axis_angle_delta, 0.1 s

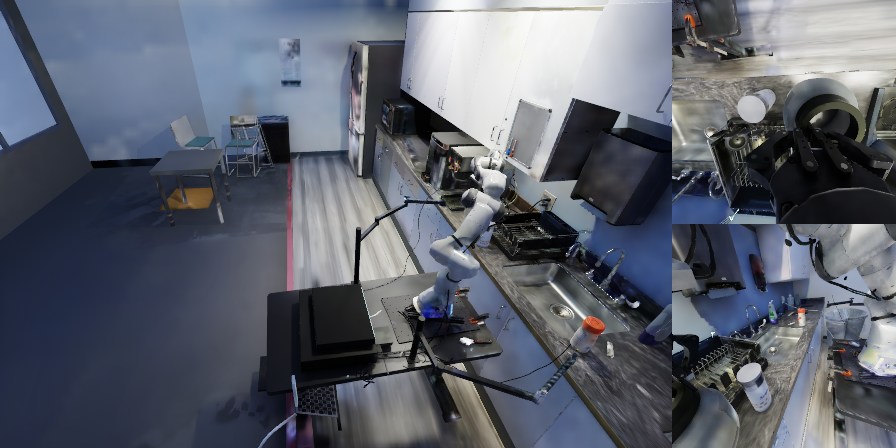R 505 515 261, -1 -9 -100, 15 99 -9, 14. Camera -796 -1037 1280, 16 81 -56, 98 -19 0

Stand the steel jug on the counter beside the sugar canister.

position: 0.8 0.9 -2.0; rotation: 0.43 0.67 0.60 0.9; gripper: 0.0
